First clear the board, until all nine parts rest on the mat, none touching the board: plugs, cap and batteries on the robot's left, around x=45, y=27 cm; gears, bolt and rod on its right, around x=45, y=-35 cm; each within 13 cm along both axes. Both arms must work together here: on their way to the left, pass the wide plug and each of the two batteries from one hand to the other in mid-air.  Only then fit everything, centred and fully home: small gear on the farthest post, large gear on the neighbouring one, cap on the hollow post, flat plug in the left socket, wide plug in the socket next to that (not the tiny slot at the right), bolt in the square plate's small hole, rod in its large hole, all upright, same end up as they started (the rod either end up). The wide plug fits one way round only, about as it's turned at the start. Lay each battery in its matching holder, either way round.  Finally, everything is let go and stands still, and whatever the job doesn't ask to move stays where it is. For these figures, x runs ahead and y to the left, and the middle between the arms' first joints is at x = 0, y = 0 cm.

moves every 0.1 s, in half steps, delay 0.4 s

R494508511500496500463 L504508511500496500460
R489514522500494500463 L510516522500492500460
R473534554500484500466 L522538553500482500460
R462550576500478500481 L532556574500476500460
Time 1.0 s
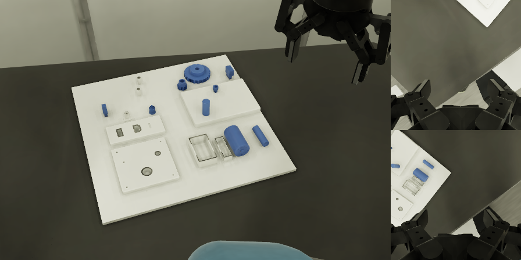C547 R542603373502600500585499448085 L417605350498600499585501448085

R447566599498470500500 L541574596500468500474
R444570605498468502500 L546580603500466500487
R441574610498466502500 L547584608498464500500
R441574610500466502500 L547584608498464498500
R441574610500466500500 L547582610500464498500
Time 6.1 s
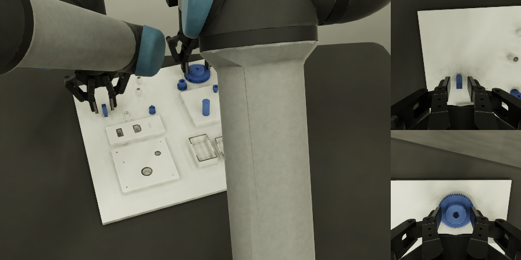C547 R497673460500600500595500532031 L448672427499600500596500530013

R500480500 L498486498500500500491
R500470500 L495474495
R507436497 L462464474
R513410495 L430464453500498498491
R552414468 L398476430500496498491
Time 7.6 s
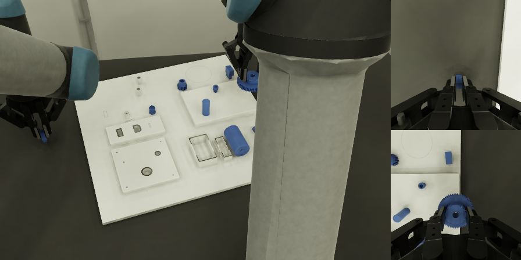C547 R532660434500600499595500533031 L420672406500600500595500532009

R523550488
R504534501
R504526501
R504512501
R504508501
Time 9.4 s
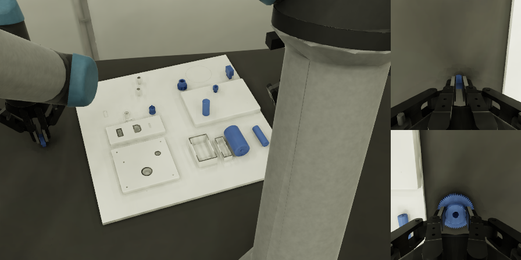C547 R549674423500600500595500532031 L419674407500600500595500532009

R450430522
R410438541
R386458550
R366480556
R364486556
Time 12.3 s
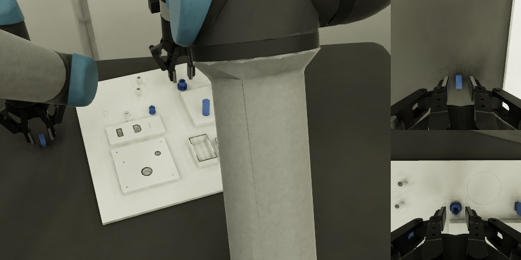C547 R489670449500600500595500532031 L419674407500600500594500533029

hold
hold
hold
hold
R500500500500500500469
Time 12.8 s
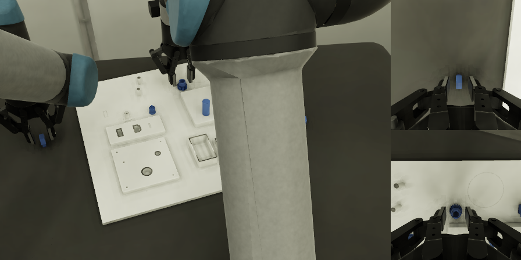C547 R489672449500600500595500532031 L419674407500600500594500533029

R500500500500500500469
R500500500500500500472
R500500500500500500486
R500500500500500500486
R500500500500500500486
R500486500 L500482500
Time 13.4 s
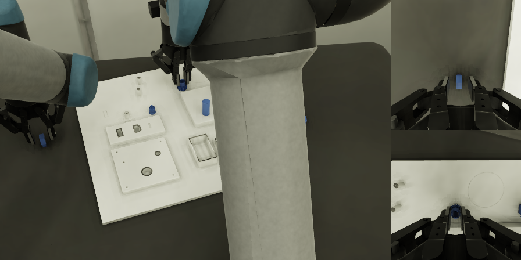C547 R489672449500600500595500532014 L419674407500600500594500533029

R500472500 L500466500
R505438497 L528442512
R509414494 L555430521
R545420470 L602444541
R578442451 L626468551
R610472431 L647490559
R617488426 L648496557
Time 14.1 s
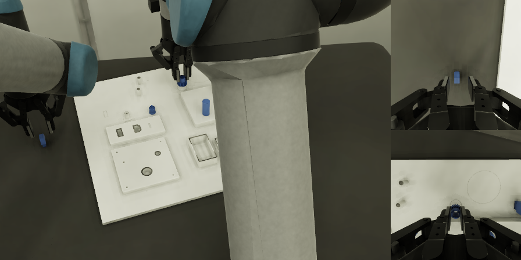C547 R489664447501600499595500533014 L423665408500600500594500533029

R622502421 L650502557
R622502423 L648506555
R622504423 L625526546
R622504421 L601544537
R620508421 L555548520
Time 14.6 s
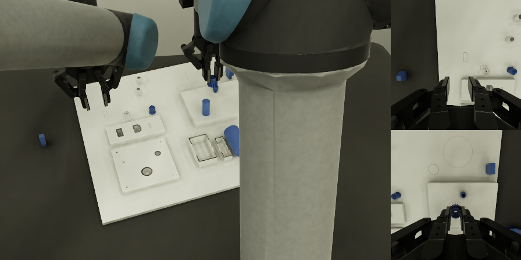C547 R511659432500600499595500533014 L454661421500600501594500533029

R620512421 L527538508
R602530433 L506520499
R585546446 L504512499
R549550471 L503506496
R525546487 L503504496
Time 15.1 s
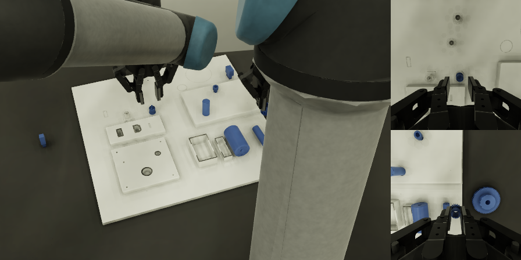C547 R538662414500600499595500533014 L473668429500600501594500533029

R506532499 L503504496
R504524499 L503504496
R504512499 L502504498
R504508499
R504504499
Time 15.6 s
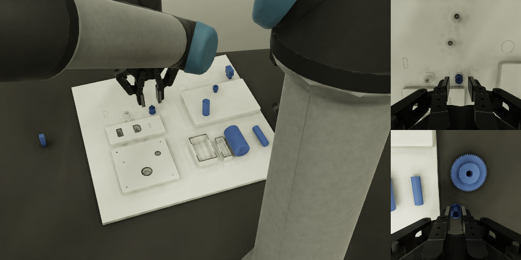C547 R549672407500600500595500533014 L474669429500600500594500533029

R504502501
hold
hold
hold
hold
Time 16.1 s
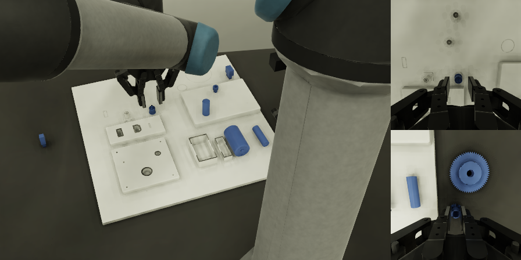C547 R549674406500600500595500533014 L474669429500600500594500533029

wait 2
R500500500500500500517 L500510500
R500500500500500500517 L500520500
R500500500500500500517 L500524500
R500500500500500500507 L500520500
L498514500
L498510500
L498504500
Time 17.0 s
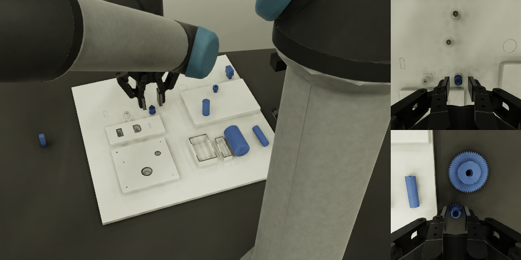C547 R549674407500600500595500532031 L474672429500600500594500533029

hold
hold
hold
L500500500498500500471
L500500500500500500471
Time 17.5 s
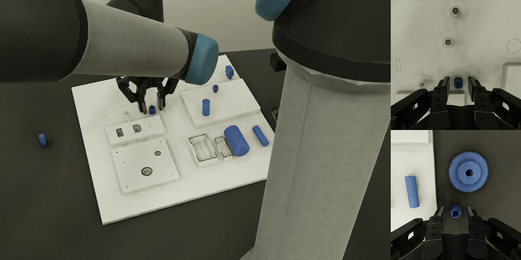C547 R549674407500600500595500532031 L474674429500600500594500533029

L500500500500500500472
L500498500500500500487
R500486500 L500498500498500500488
R500470500 L500498500500500500488
R480448518 L500484502500500500488
R458434536 L500470500
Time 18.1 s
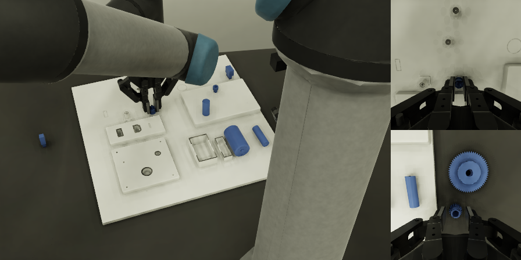C547 R549674407500600500595500532031 L474674428500600500595500533012

R423444566 L487442491
R403462582 L475424481
R389480593 L440436453
R387484591 L411462428
R388492589 L388490411
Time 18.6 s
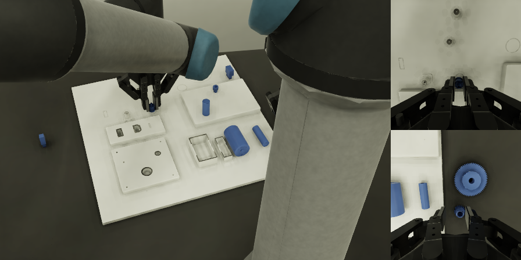C547 R543664412500600499595500532031 L473670428499600499595501533012

R388496589 L386498411
R405510574 L386504409
R422522560 L386504409
R455530532 L388506410
R476526516 L386510411
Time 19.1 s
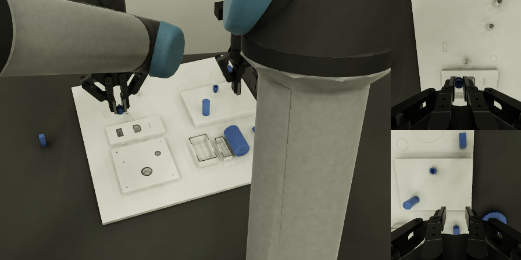C547 R518661433500600500595500532031 L454663412499600499595501533012

R491514502 L400522420
R494506501 L412534431
R494502499 L447540459
L470540477
L493530494
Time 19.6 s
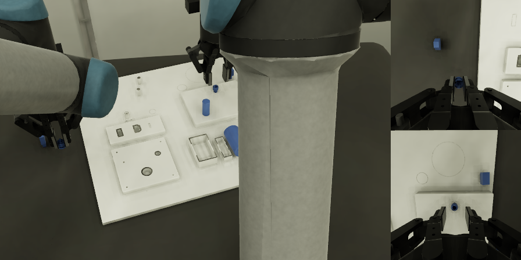C547 R509666441500600500595500532031 L428666392499600499594501533012

L496524497
L500512500
L500510498
L500504498
hold
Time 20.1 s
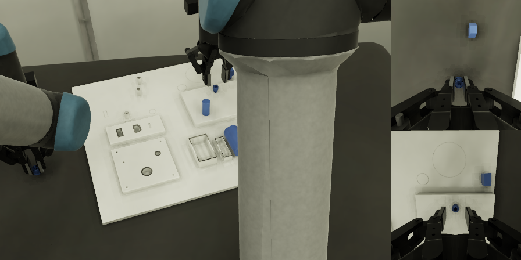C547 R508666441500600500595500532031 L421674386500600500595500533012

hold
hold
R500512500 L500500500500500500517
R500522502 L500500500500500500517
R500526502 L500484500500500500517
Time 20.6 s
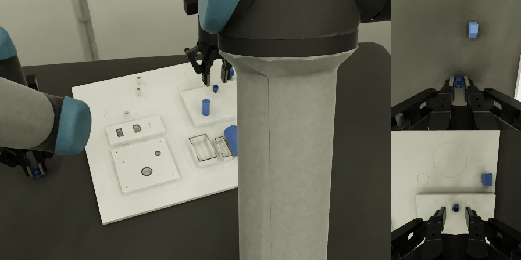C547 R508666441500600500595500532031 L421675386500600500595500533012

R500522502 L500470500500500500508
R500516500 L507440497509516498500
R500512500 L515424497517532497500
R500504500 L526424495529556496500
L532438492536568495500
